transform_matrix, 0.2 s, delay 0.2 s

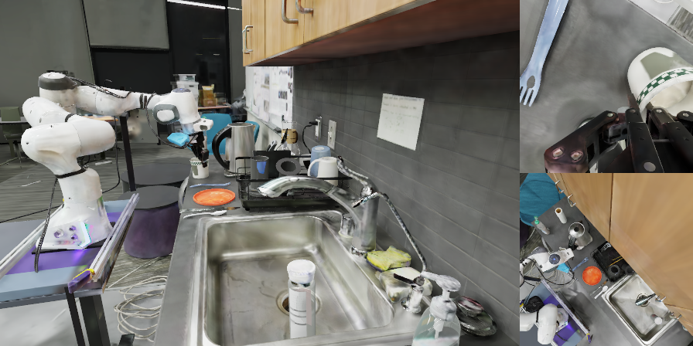R 404 308 191, 21 16 -96, -44 90 5, 8. Camera 374 -1026 556, 20 93 -30, 98 -21 -1
matrix: -0.871 -0.442 0.215 0.404 -0.416 0.896 0.157 0.308 -0.262 0.047 -0.964 0.191; gripper: 0.008

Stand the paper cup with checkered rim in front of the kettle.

matrix: -0.871 -0.444 0.210 0.403 -0.417 0.894 0.162 0.309 -0.260 0.053 -0.964 0.192; gripper: 0.036
